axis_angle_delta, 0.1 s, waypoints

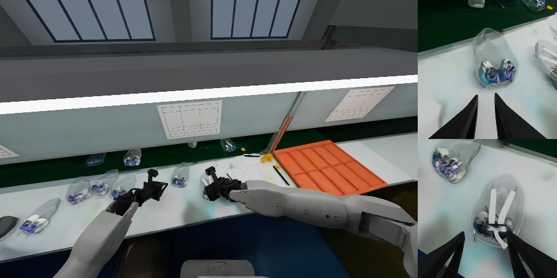R 443 48 95, 42 39 -82, 57 -81 -10, 59. L 464 301 82, 67 -38 -63, -36 -92 17, 22. Base. Camera 158 60 728, 71 0 -70, 0 -100 0

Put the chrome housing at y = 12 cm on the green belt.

right position: 0.1 -0.3 0.1; rotation: -0.65 -0.59 -0.48 1.1; gripper: 5.9
left position: 0.2 -0.3 -0.1; rotation: -0.36 -0.92 0.17 0.4; gripper: 2.3
base: 0.0 0.0 0.0
